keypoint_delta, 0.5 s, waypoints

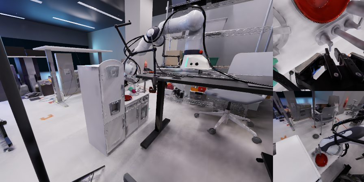R -193 348 1247, -46 89 3, -77 -39 -50, 21. Camera 434, 0 29 96, 100 0 0

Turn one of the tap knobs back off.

R496504504503502502496499498
